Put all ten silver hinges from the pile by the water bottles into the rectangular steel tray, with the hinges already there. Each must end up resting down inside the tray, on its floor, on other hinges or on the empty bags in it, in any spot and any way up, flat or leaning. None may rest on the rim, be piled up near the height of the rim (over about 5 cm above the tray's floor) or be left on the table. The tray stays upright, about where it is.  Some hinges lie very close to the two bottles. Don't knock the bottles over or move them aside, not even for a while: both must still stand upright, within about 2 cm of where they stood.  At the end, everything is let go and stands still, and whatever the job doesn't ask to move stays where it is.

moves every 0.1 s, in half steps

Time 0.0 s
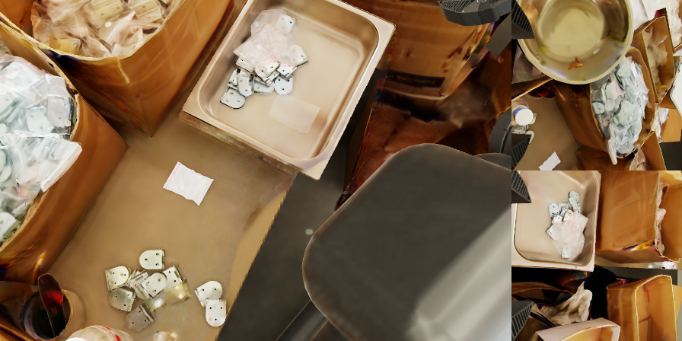C573 R562670377423557528534500594095e634674296 L434642231457562566584500554095e511617132

L500502503e496500498
L500504514503502497500e482504498
L502508528506506494500e463506496
L502514542506510492500e445510495
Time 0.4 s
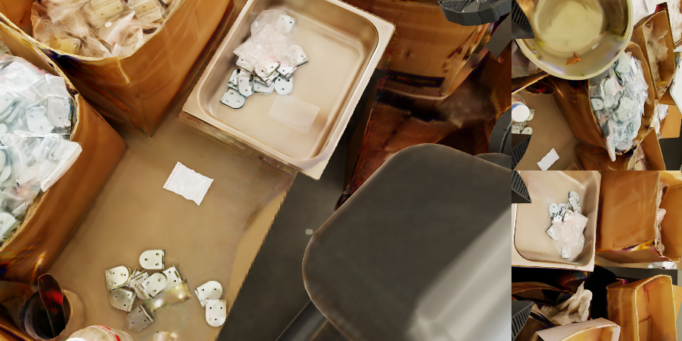C573 R562670377423557528534500594095e634674296 L434643235460561568585497552095e506618132

L503520555509512489500e426512498
L507526565509514486500e414516502
L515532574507516482500e401518509
L524540583505518479500e389518517
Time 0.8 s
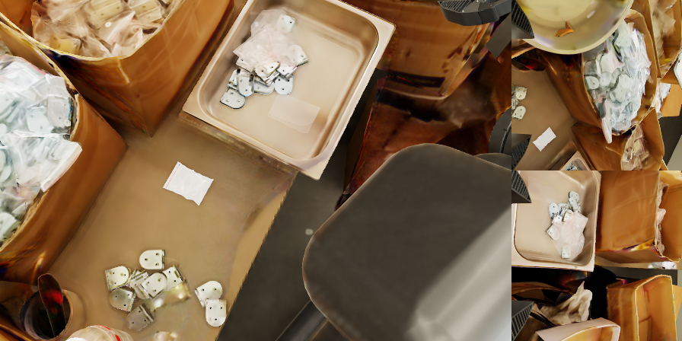C573 R562670377423557528534500594095e634674296 L436649249474561574589486543095e487621133

L534550587502518479500e382518530
L543560589496520479500e379518541
L556570587492520477500e374514557
L568578582486520477500e378512570
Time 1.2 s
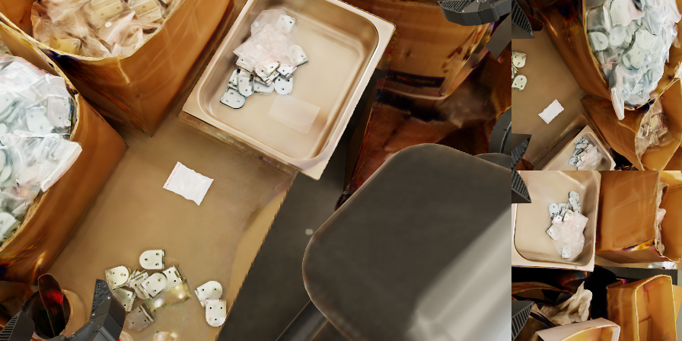C573 R562670377423557528534500594095e634674296 L445662267493567574591474532095e463624143

L580588572479522478500e381510584
L586594561475524482500e388508597
L591600543471524487500e402506605
L593606525465522492500e413502611
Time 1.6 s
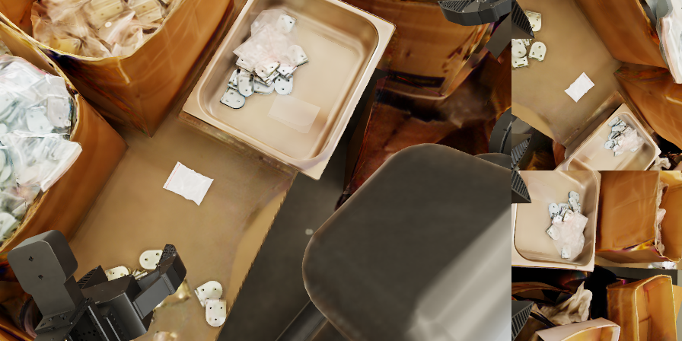C573 R562670377423557528534500594095e634674296 L462681278511579560593470523095e441625162

L592608506460522496500e425500619
L585606488459524501500e438496620
L568600473462524506500e454494616
L556592460462522512500e467494610
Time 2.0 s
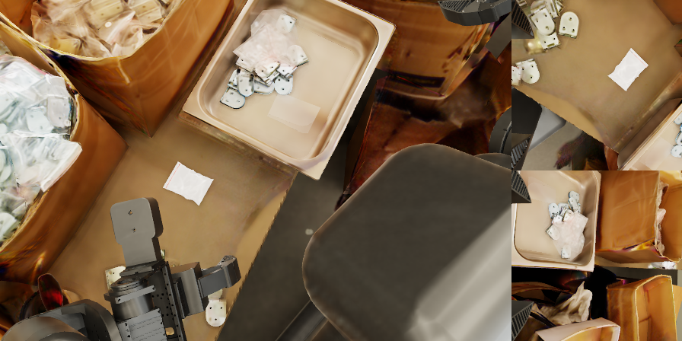C573 R562670377423557528534500594095e634674296 L478702275516593533596479515095e429625186

L544584450461520515500e475494607
L531574448466520516500e485492597
L515562449471518516500e493492585
L507550452476514515500e497492569
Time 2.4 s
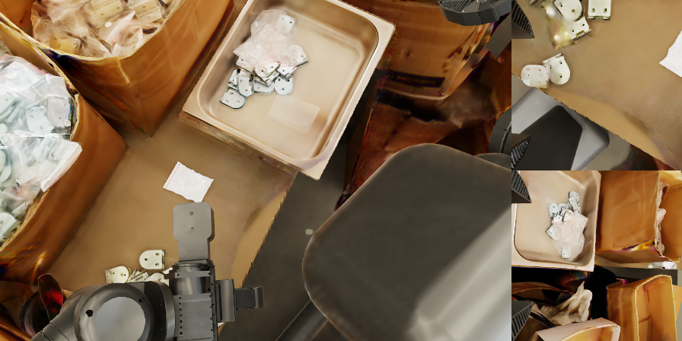C573 R562670377423557528534500594095e634674296 L483716265507599509600492505095e426624205

L501538460480512514500e500494558
L496526470484510512500e500496544
L498514483491506508500e502498526
L499506493e500498508
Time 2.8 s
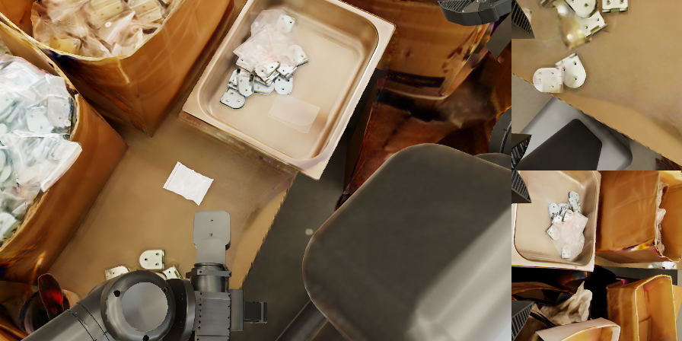C573 R562670377423557528534500594095e634674296 L483721260500600500600500500095e426623212

hold
hold
hold
hold
L499504499500500500460
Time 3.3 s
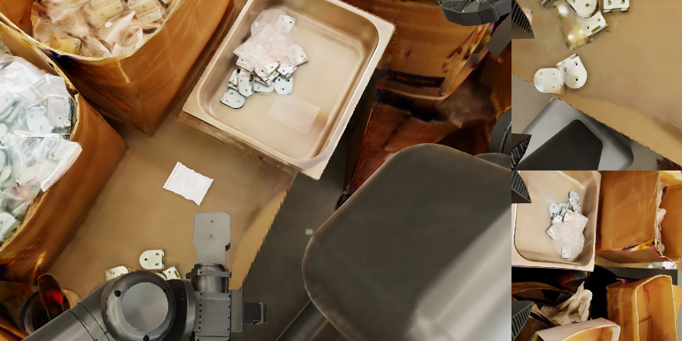C573 R562670377423557528534500594095e634674296 L483721259500600500600500500093e426623212

L494506497500500500460
L493508496500500500460
L493510496499500499467
L494510494499500499484
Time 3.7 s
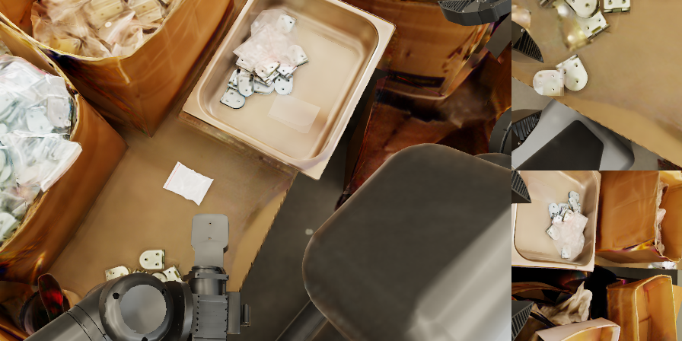C573 R562670377423557528534500594095e634674296 L482722259500600500600500499050e426623212

L494510497500500500493
L499512499
L500512497
L500512497
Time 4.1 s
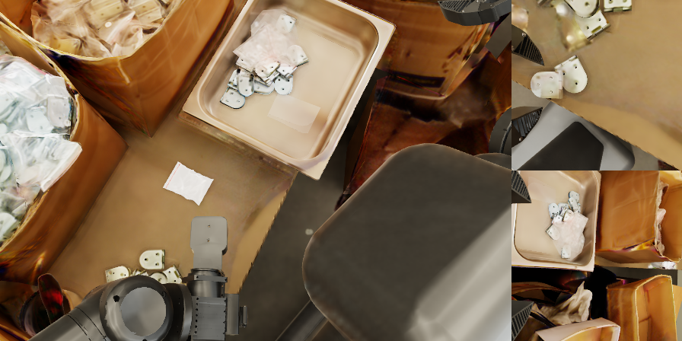C573 R562670377423557528534500594095e634674296 L482724259500600500600500499046e426624212

L500512500
L500514500
L500514500
L501512499
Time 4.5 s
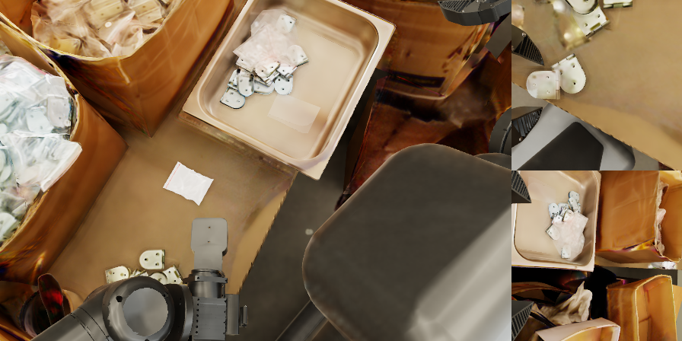C573 R562670377423557528534500594095e634674296 L482726259500600500600500499046e426626212

L500512500
L500514500
L499510499
L500510497
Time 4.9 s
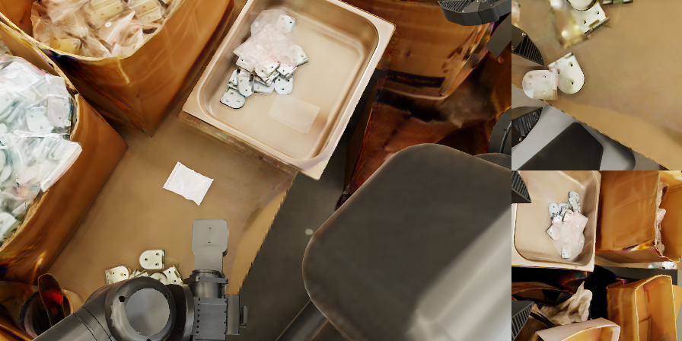C573 R562670377423557528534500594095e634674296 L482728259500600500600500499046e426627213

L500512500
L501510499
L500510500
L500500500
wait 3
L500498500
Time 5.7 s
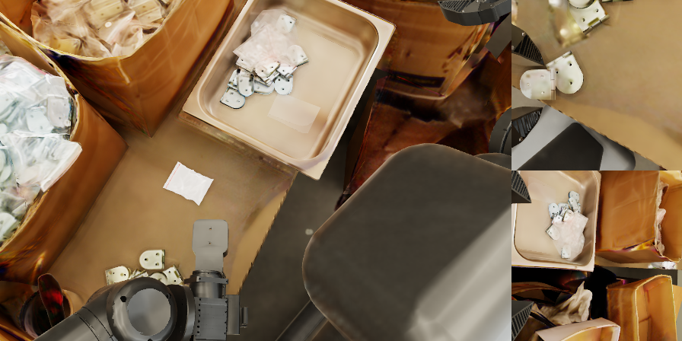C573 R562670377423557528534500594095e634674296 L482729259500600500600500499046e426628213

L500496500
L499498501500500500475
L499498501501500501475
L500498500500500500480
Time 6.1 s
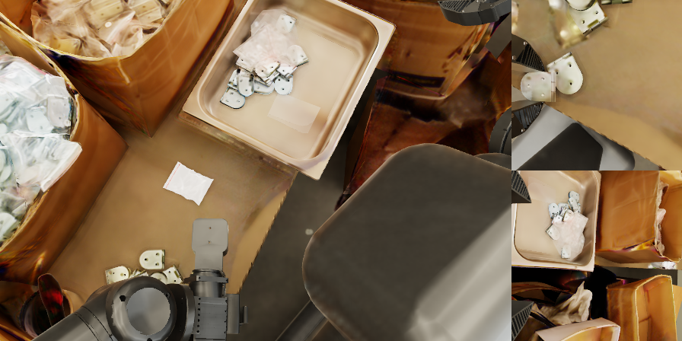C573 R562670377423557528534500594095e634674296 L481729259500600500600500499032e426627213

L501502499500500500490
L501502499500500500490
L500502497500500500490
L500458497
L501414499
L502390531517510498490
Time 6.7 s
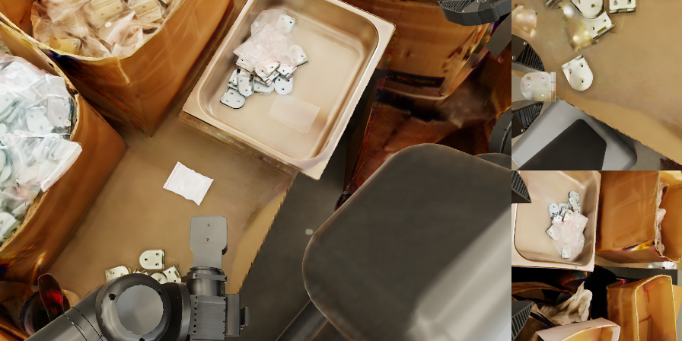C573 R562670377423557528534500594095e634674296 L482718259502600501600498498032e426621210

L506390555533518496490
L513396571535518497490
L517402581535520497490
L517404584534520495490
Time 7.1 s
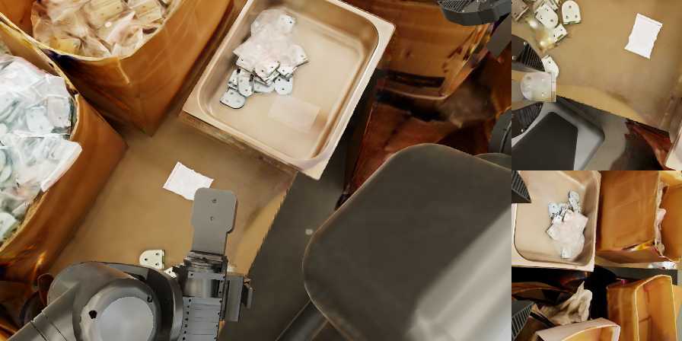C573 R562670377423557528534500594095e634674296 L486698272508597523599496484031e427612205

L517404584535518497490
L506442552521510499490
L498478518508502500490
L497496503
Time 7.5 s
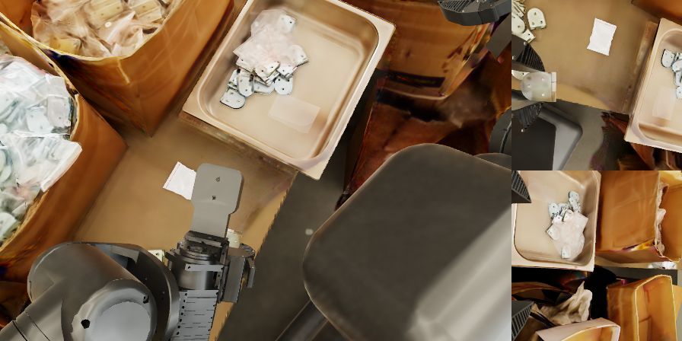C573 R562670377423557528534500594095e634674296 L487689281511594534597497478031e428609204

hold
hold
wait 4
L500502511e500500511
L498510541503502500490e499502537
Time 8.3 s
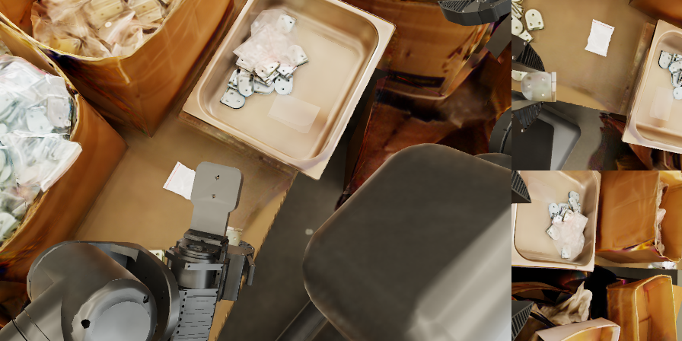C573 R562670377423557528534500594095e634674296 L487689283511593535597497478032e428609206

L497520583506502500490e500508569
L500530616507502499490e505516598
L511538642509502497490e513524618
L525546656511504497490e524534626
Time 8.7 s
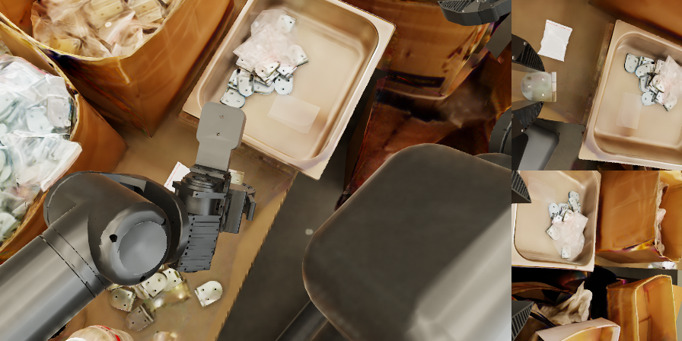C573 R562670377423557528534500594095e634674296 L488695308512590541597498475032e430613225

L540550661514506497490e537542628
L555552653514508497490e547548621
L565548637513510496490e554550609
L567540613513508496490e553546587
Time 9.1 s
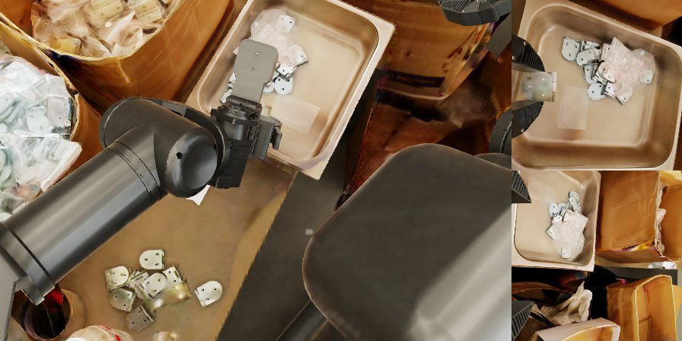C573 R562670377423557528534500594095e634674296 L500704338517585550595500468032e439621248

L556528587510506496490e545536565
L537520550506504497490e530522540
L512510519e512508516
L501506501
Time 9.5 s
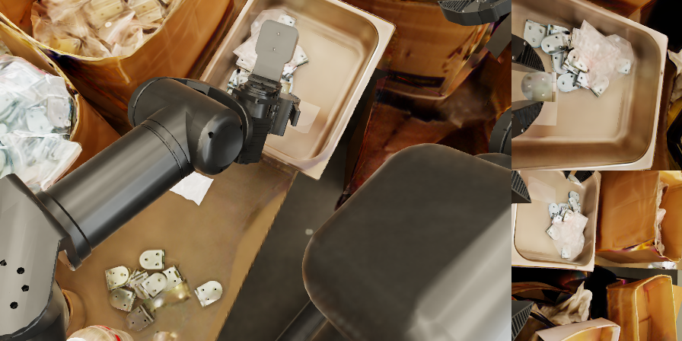C573 R562670377423557528534500594095e634674296 L506706348519582553594500466032e444625256

L500504497
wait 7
L500530500
L500560500
L500580494497500500490
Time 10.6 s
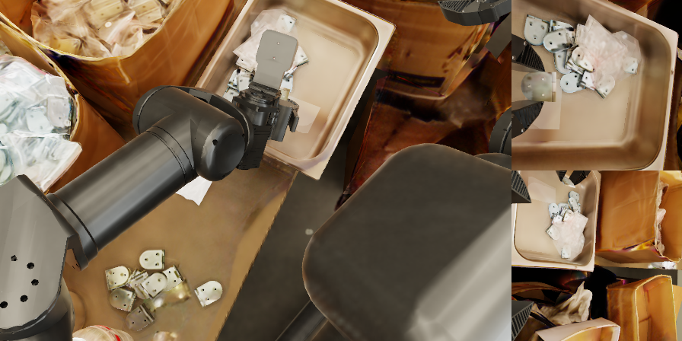C573 R562670377423557528534500594095e634674296 L506714348519583553594500466032e445629257

L500580497
L501548499e506546500
L500526497e502538496
L500512503
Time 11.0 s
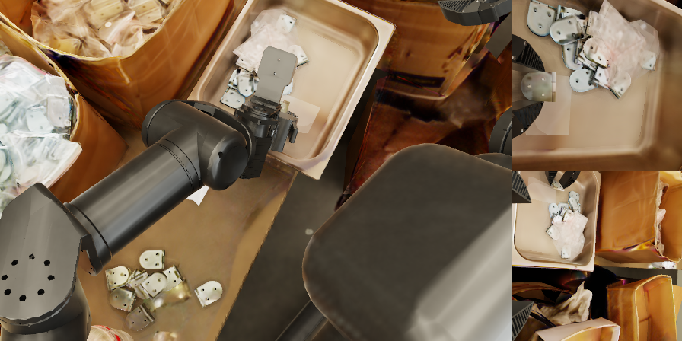C573 R562670377423557528534500594095e634674296 L506723347519583552594500466032e446636257

L497510503500498500514
L499506501500500500514
L493456490496506504511
L488410479491512505505e486446494
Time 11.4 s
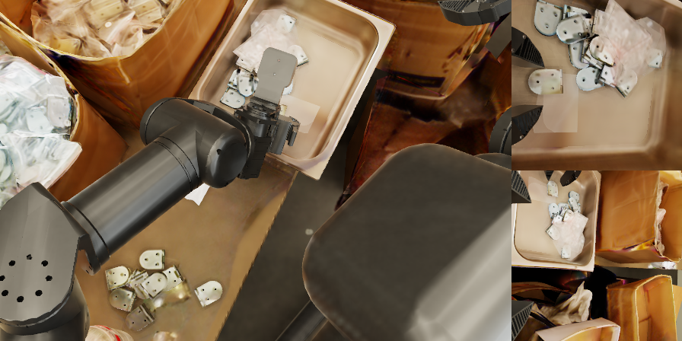C573 R562670377423557528534500594095e634674296 L505719344519585548593500463043e445633256

L472382471491520511500e482420487
L464392454486526514500
L457398444485528517500
L452398444485528517500
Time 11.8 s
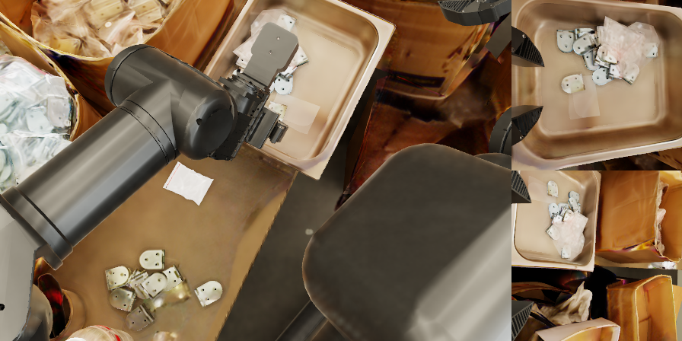C573 R562670377423557528534500594095e634674296 L499699333519592534584503446043e443617254

L471438467491516511500
L487472498501504504500
hold
hold
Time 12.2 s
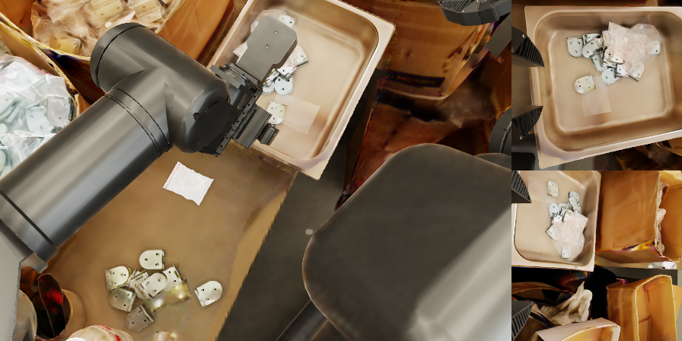C573 R562670377423557528534500594095e634674296 L496694331517593532581505442043e443610252

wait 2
L493510490498502504500e496500496
L478534457494510511500e490496487
L458564410488520520500e481492471
L442584367482530525500e474490458
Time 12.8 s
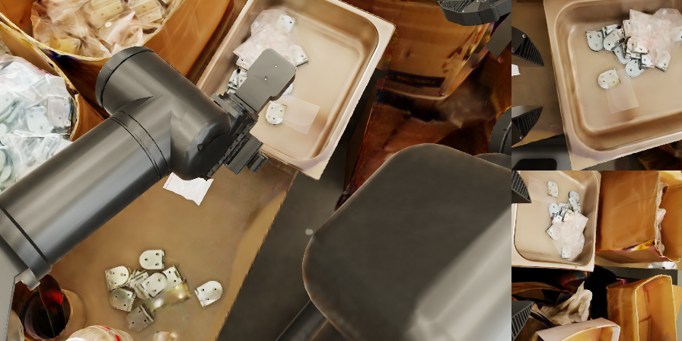C573 R562670377423557528534500594095e634674296 L490702319511596526574509434043e440609248

L440590336477534525500e471488450
L445584315474536522500e473488446
L456570312473534518500e476490446
L471552325474530511500e478492451
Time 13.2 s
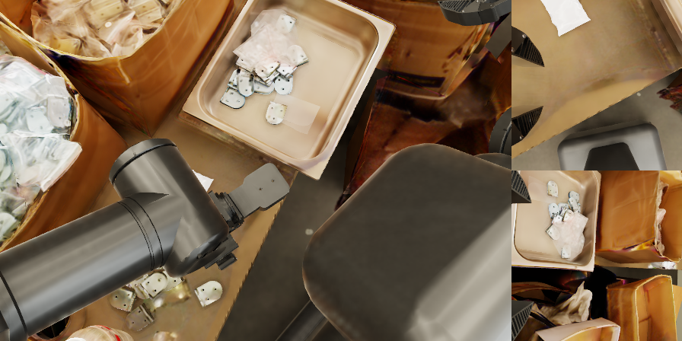C573 R562670377423557528534500594095e634674296 L481718284502600508554506416043e435607238

L485534360480524505500e484492460
L493518412489516503500e491494473
L498506463494506500500e496498490
L497502491
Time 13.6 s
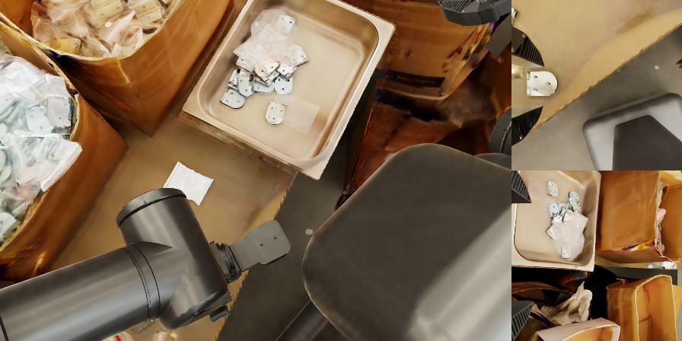C573 R562670377423557528534500594095e634674296 L479721269501600500546500411043e433607233

hold
hold
hold
L494512500
L492524500500496503500
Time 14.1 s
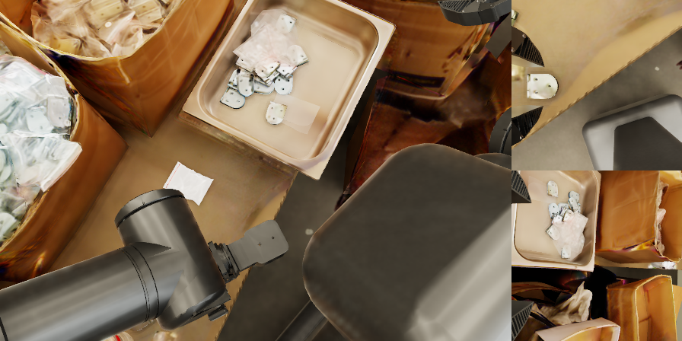C573 R562670377423557528534500594095e634674296 L478723269500600500547500412043e433608233

L494536497
L500542497
L503528497499500499477
L503510497499500499477
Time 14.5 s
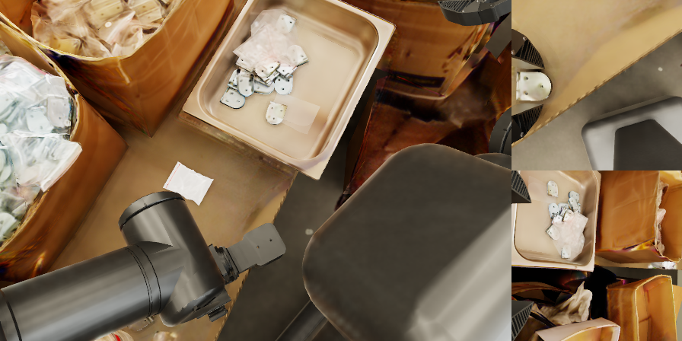C573 R562670377423557528534500594095e634674296 L478728269500600500548500412035e433612235

L501502499500500500482
L500502500500500500490
L500502500500500500490
L500502500500500500490
L501458499
L501412499
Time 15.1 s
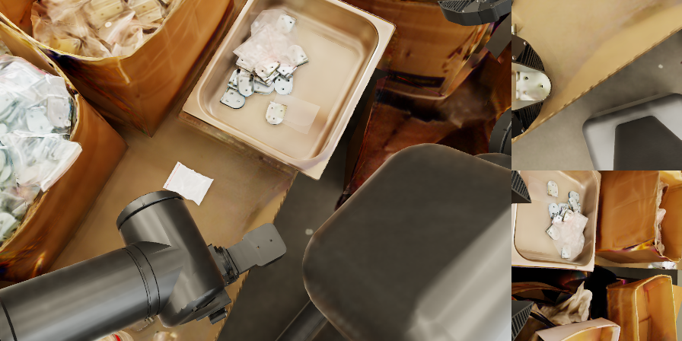C573 R562670377423557528534500594095e634674296 L479724268500600498548498412031e433609232

L505388531512500489490
L512388553520498475490
L518396568523496469490
L522402578523494469490
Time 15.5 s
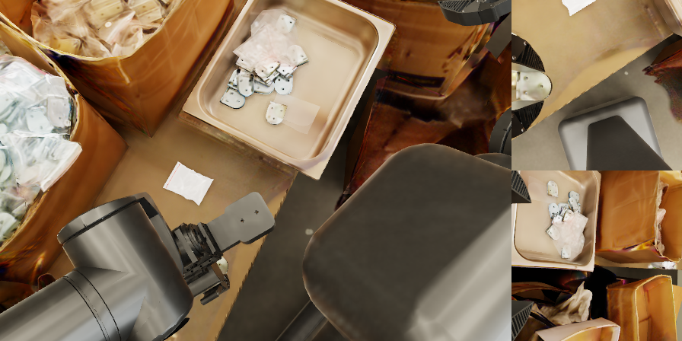C573 R562670377423557528534500594095e634674296 L483702278519598510550499413031e431600216

L522406584523494469490
L521406585523494469490
L510442551513496482490
L501480518504498496490
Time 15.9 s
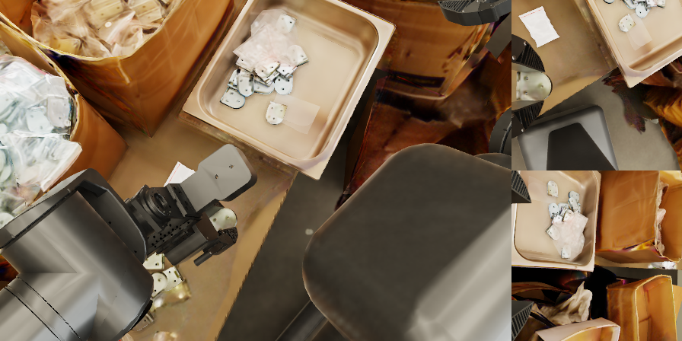C573 R562670377423557528534500594095e634674296 L486689290534592522552501415031e431599209

hold
hold
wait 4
L500502511e500502508
L501508538501494499490e499508531
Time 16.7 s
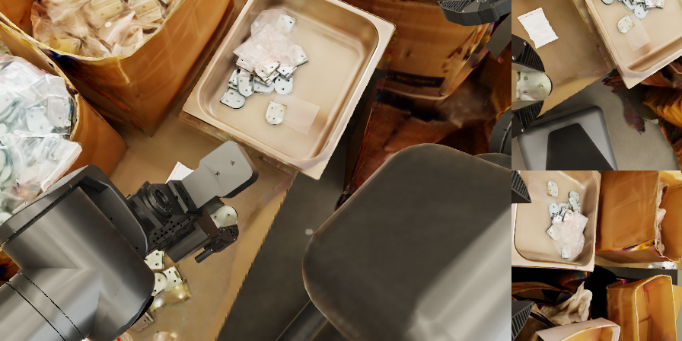C573 R562670377423557528534500594095e634674296 L486688292534592522553501415031e431600212

L501520576504486496490e499520559
L508532606507480493490e502532584
L517542631509478492490e508548601
L530548641510476490490e516562612
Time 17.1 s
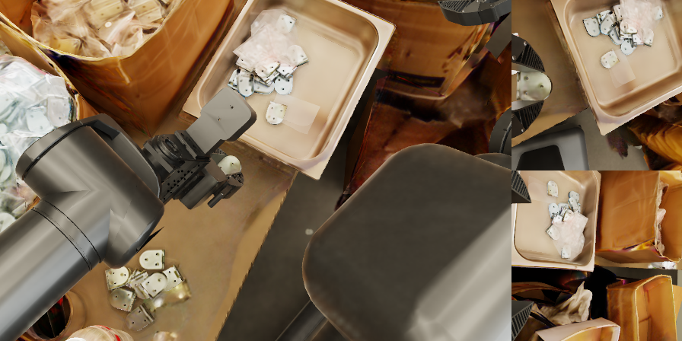C573 R562670377423557528534500594095e634674296 L488695315533589533565504424031e432607229

L542554642509472489490e527574612
L551558634507472487490e536580607
L558554619505472487490e543578594
L556548596503474489490e544570577
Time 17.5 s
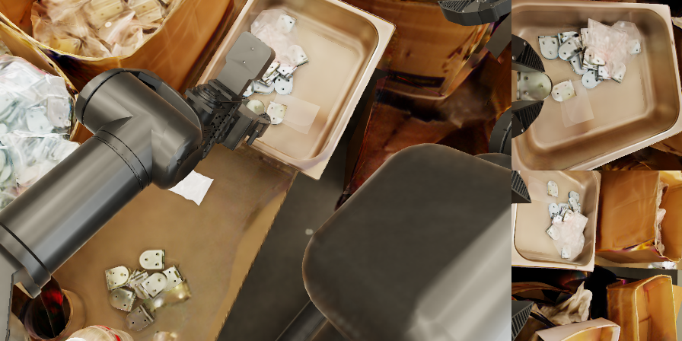C573 R562670377423557528534500594095e634674296 L498705342531584544579503439031e439621249

L547536569502482490490e537556553
L527524540502488493490e523536530
L511510517500494497490e510516513
L503504503
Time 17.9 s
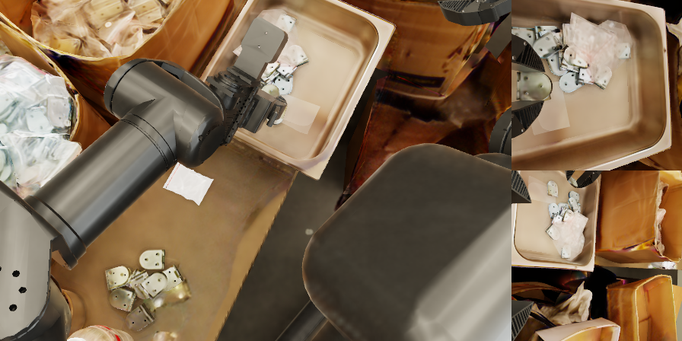C573 R562670377423557528534500594095e634674296 L502709349531583547583500445032e444627255

hold
hold
hold
L501532499
L501560499
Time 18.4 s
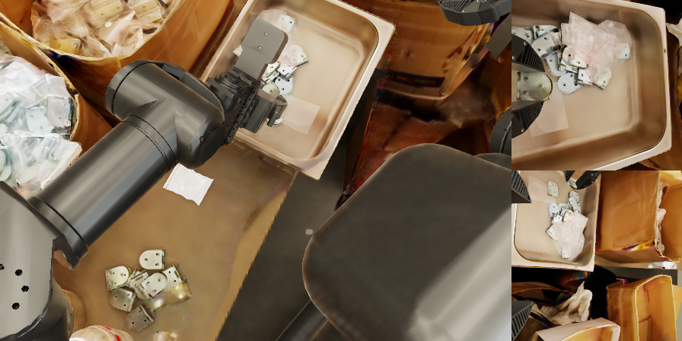C573 R562670377423557528534500594095e634674296 L503712350531583547583501445032e444629256

L502578496499502499490
L502556496
L499534496
L501514499500500500523e502524496
